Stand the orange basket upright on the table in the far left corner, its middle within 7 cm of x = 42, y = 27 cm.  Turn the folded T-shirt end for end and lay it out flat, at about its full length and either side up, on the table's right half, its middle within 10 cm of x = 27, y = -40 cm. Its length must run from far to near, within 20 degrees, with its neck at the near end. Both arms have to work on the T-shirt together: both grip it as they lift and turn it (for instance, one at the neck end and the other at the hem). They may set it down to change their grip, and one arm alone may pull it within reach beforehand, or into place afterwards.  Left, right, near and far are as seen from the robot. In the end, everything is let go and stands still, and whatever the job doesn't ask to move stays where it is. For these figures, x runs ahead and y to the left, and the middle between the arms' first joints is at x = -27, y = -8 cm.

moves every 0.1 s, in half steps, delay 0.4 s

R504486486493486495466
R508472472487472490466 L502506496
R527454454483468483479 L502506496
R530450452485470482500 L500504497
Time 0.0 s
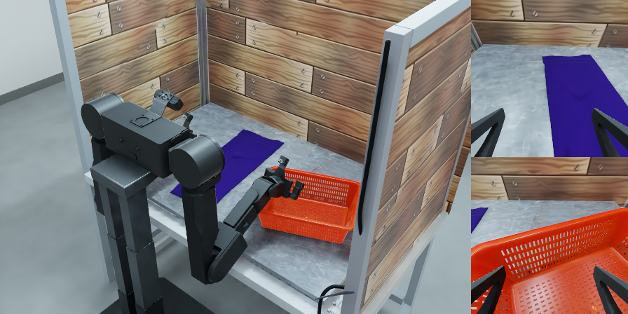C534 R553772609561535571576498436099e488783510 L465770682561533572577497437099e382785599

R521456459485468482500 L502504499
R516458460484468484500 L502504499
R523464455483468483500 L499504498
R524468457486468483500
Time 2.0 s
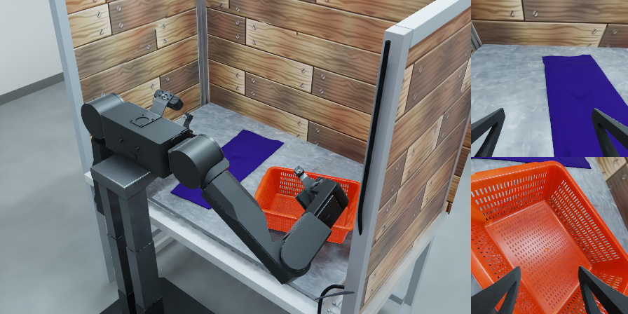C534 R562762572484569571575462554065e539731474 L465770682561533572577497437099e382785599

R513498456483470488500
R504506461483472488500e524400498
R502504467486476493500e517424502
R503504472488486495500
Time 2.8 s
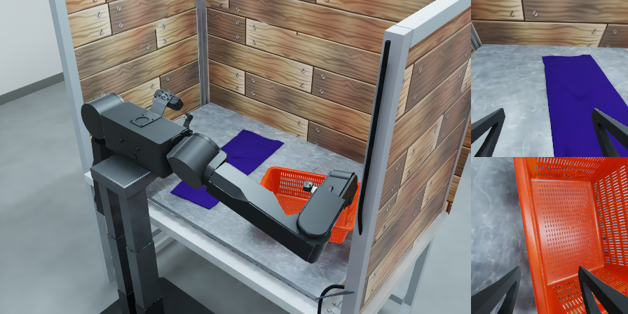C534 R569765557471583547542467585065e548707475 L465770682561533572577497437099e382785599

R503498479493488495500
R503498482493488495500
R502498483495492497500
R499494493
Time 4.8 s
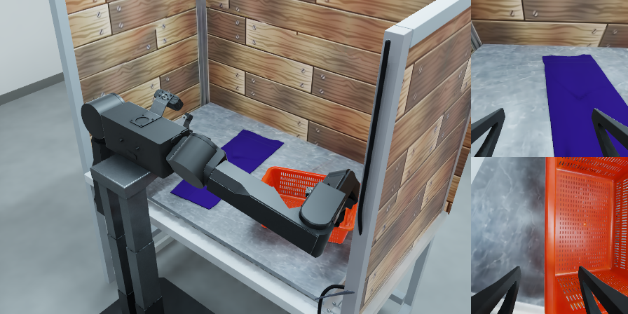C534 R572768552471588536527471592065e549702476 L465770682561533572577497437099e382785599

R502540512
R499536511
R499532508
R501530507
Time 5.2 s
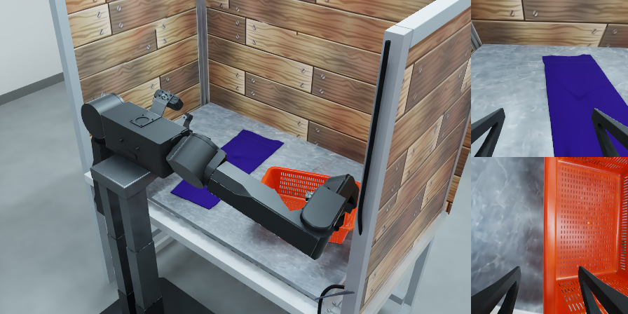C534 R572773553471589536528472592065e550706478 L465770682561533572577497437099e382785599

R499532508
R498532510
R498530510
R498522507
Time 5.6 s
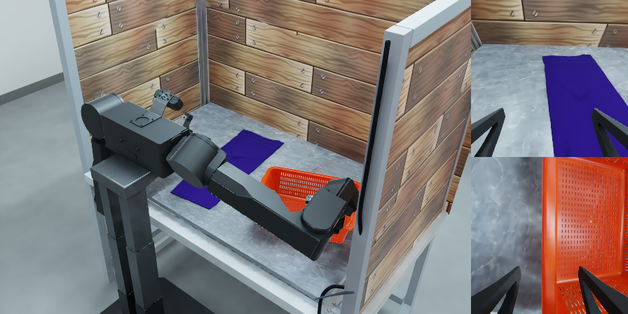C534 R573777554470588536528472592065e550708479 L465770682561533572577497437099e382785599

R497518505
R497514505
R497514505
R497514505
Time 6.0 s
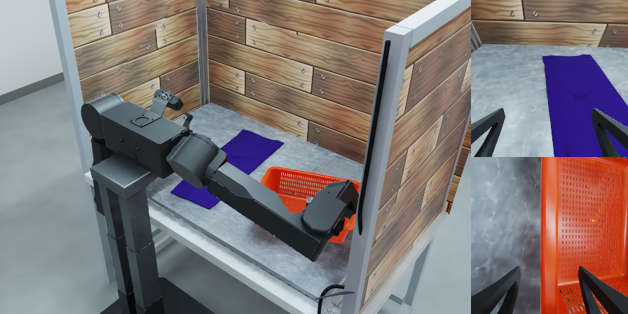C534 R573780555470588536528472592065e551710481 L465770682561533572577497437099e382785599

R497514505
R497510505
R500506503
hold
R500502500500500503460
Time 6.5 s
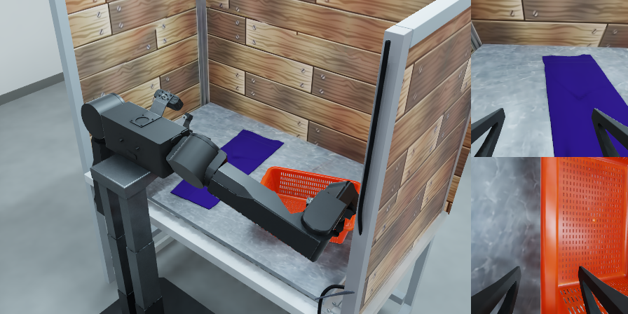C534 R573780555470588536528472592065e551711481 L465770682561533572577497437099e382785599

R498502501500500503460
R500504500500500500460
R498500501500500500469
R500498500500500500485
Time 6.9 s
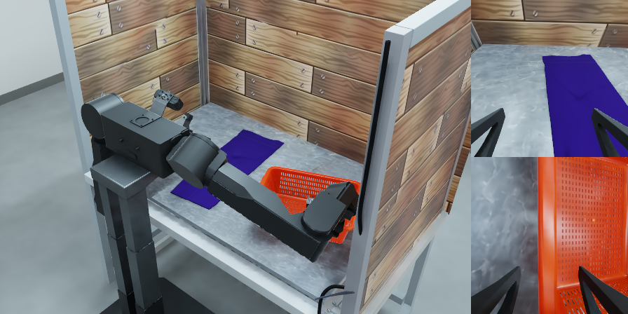C534 R573781556470588537529472591058e551712481 L465770682561533572577497437099e382785599

R501496502502500499486
R499498498500500500486
R500498500
hold
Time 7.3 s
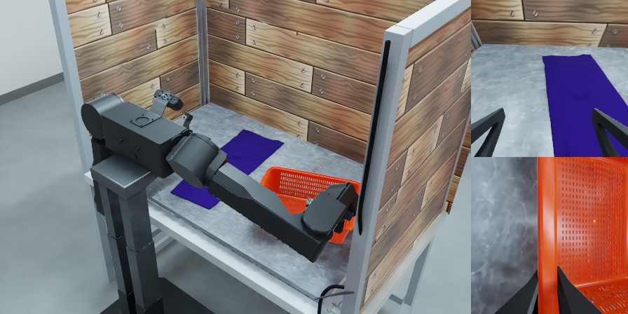C534 R573782556469588537529472592015e551712482 L465770682561533572577497437099e382785599

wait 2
R493472516 L509466490498516504465
R486446533 L517434480496530511465
R476440559 L517396489508534509479
R468446581510496499490 L526378494512536505500
R473466567511496501490 L517418496511522504500
R471474566510496499490 L518444493511518504500
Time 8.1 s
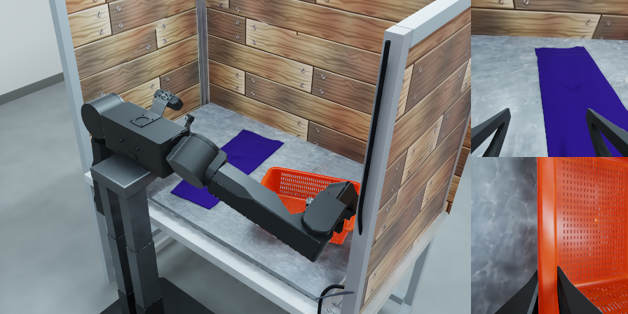C534 R573781555470589534531476592015e551712482 L466772678564541564572495431076e382784602

R471476566 L520462481505524509500
R469474578510498499490e512528542 L521456488509524508500
R461474587513496503490e510534549 L520452493514522507500
R472480570504500499490 L520466483510524512500
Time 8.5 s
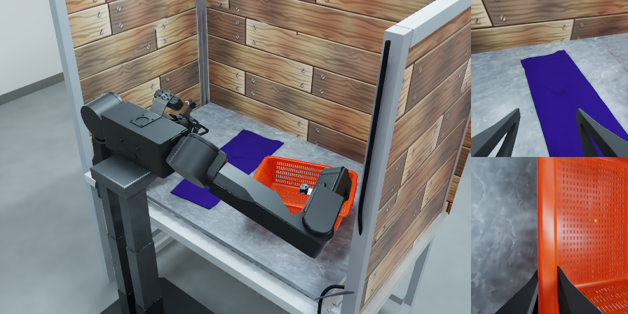C534 R568775565470589534532476592015e553716487 L469757676573544552558500418064e380781616

R472486570507500499490 L520470483510524512500
R468480581510500502490 L521470488512524511500
R482480575506504501490 L520478486510524512500
R487486566 L519484489509522511500e491462562
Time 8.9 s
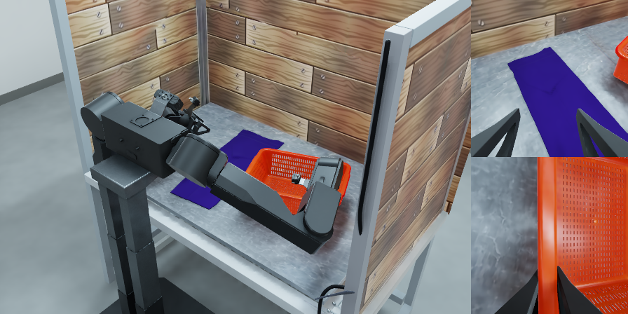C534 R563773576471589534533476591015e554722495 L472754672577550540543505410064e379777625

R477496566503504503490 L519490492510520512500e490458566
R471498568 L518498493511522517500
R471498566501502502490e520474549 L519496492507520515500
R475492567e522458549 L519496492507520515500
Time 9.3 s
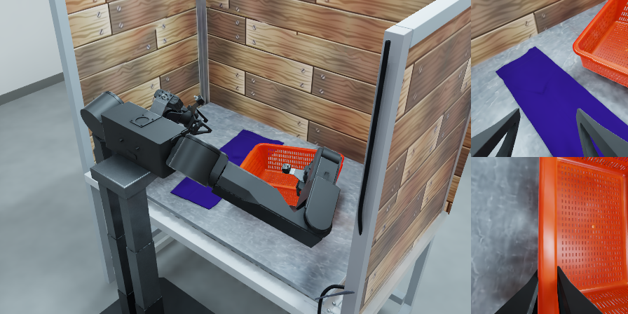C534 R556771590472589537533473590015e556726504 L475750668579554528526512404064e379773634

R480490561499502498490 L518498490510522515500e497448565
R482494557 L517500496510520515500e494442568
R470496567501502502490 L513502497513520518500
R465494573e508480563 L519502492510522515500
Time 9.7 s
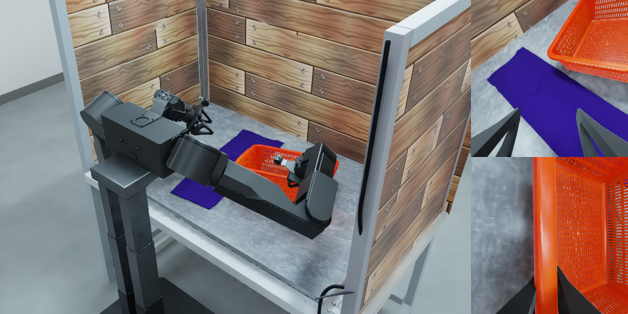C534 R549771603472588538535472590014e558727514 L478750664577561519510518402064e378767643

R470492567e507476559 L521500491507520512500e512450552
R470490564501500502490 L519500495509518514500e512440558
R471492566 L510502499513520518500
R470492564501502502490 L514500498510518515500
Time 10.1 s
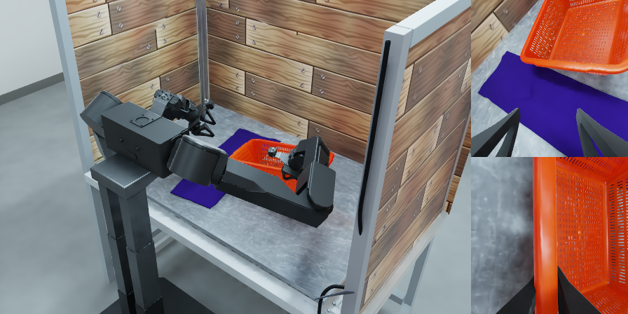C534 R546771613474588539537473589014e560724524 L481751660573568511493524403064e378758653

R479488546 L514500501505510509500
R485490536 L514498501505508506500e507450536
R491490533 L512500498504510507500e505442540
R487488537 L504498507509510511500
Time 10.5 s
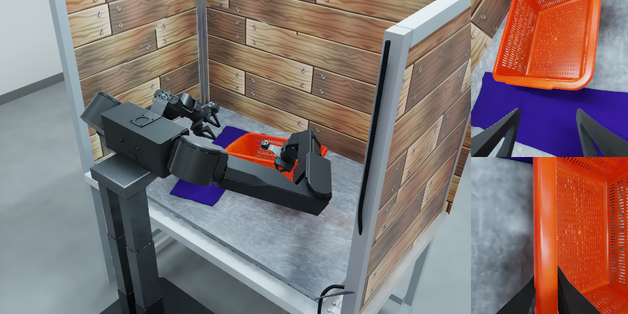C534 R540771625474589539538473588014e560722534 L483751657567574504476527407064e380750661

R484488534 L505498512506506508500
R487490529 L505500503504506505500
R491488526504502502490 L508496504505504503500e505460525
R492488525 L508496504504504505500e505452527
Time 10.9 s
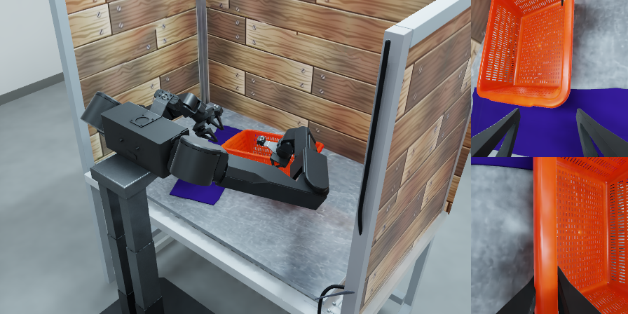C534 R537771631475589539539473588014e559722541 L486752654564577499467527409064e383744666

R489488522 L502494512508504506500
R491488523 L502496512505502503500
R491486520 L504500507
R493486516 L505498509e502472514
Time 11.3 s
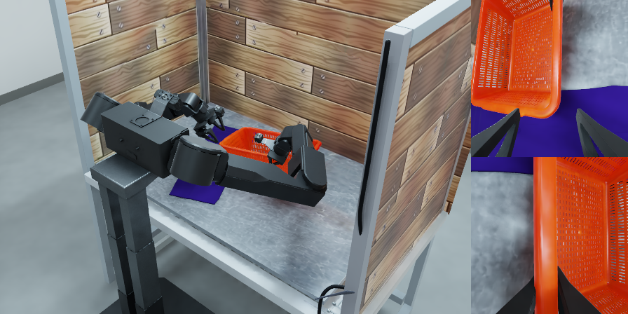C534 R535771635475589539540472588014e559723544 L486753653561579497462527411064e384740669

R496488511 L505496509e502472514
R498488510 L499494514
R496488511 L499494514
R499488511 L501494510
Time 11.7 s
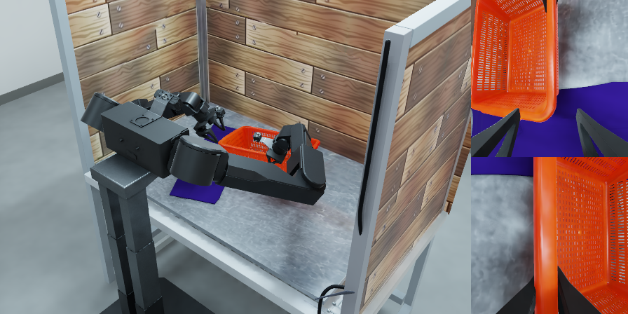C534 R534771637475588539540472588014e558723546 L487753652561580497460527412064e384736671

R498488510 L501496510
R499492506 L501498507
L498502504
hold
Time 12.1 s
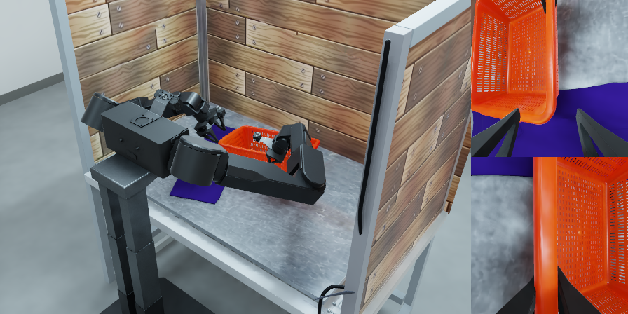C534 R534771637475588539540472588014e558723546 L487752653560580498460528413064e384735672

hold
hold
hold
L481500477499498511485
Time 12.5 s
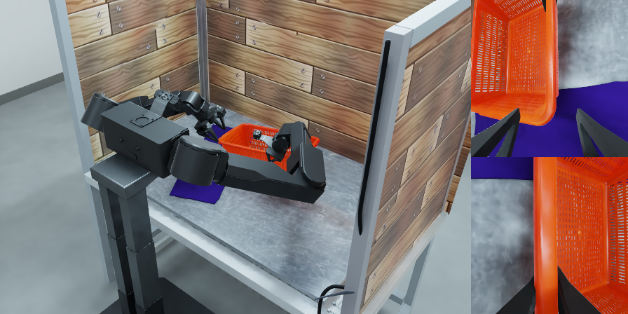C534 R534770638474588540540472587014e558722547 L487752654560580499460528413064e384734672

L462502454498494523485
L456498428499498521492
L474492438501506507500e503466516
R498498501502500499490 L474500438499506508500e504460517
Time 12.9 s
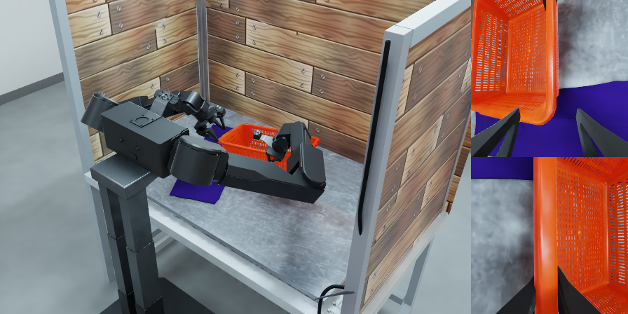C534 R534769638474588540540472587014e558722547 L485753655556583500462525411058e384733672

R498498501506500498490 L452508449504496523500
R498498501507500496490 L452510430498498523500
R496498498509500498490 L462528423495504519500e525478511
R495496497510498499490 L468540433498504517500
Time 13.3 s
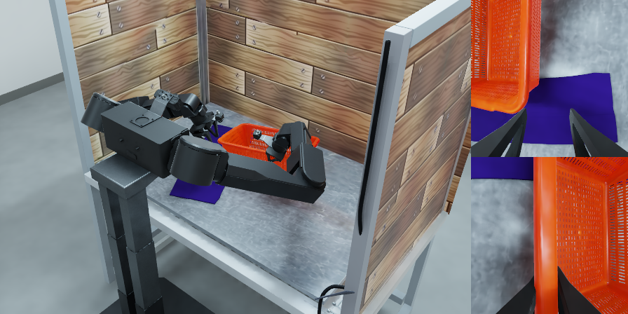C534 R534769638474588540540472587014e558722547 L479754646546589500463519409049e386731673

R496500493507498499490 L467548442501500520500
R498502491 L479534453497502513500e533478509
R499500493506500498490 L487532453499508511500
R501500494509500498490 L485540457499502514500
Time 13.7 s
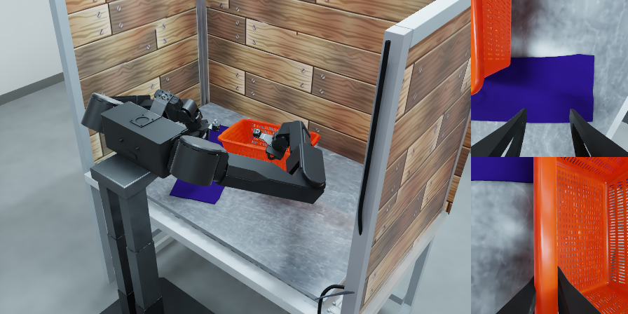C534 R534768640475586545540467586014e558723547 L470759638530595502467512406049e388726676

R496498493509500498490 L481562446496500517500
R501500489 L483550452495502512500e540508498
R504500492506500498490 L481554456496502514500e539508496
R506500495507502496490 L482552460498500517500
